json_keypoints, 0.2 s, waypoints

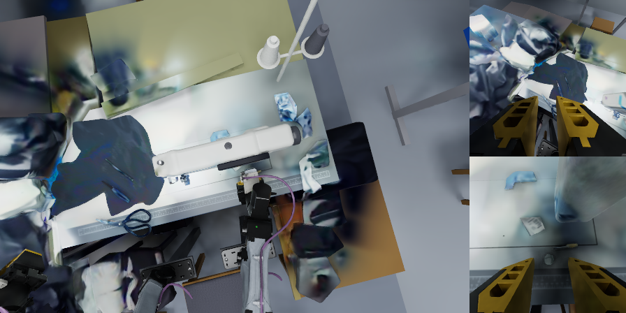R 272 -228 58, 59 -3 -81, -2 -100 2, 44. L 240 333 401, 64 30 -70, 43 -90 0, 22. Camera 309 -182 952, 8 -2 -100, -24 -97 0
{"right": {"points": [201.5, -224.3, 155.5, 272.3, -196.0, 57.5, 271.3, -259.6, 59.1]}, "left": {"points": [163.0, 296.5, 485.0, 249.2, 314.2, 400.7, 231.3, 351.7, 400.5]}}

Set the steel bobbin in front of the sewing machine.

{"right": {"points": [195.1, -222.2, 148.4, 264.4, -190.9, 50.2, 264.0, -255.2, 50.4]}, "left": {"points": [162.9, 296.6, 485.1, 249.3, 313.9, 401.0, 231.4, 351.8, 400.8]}}
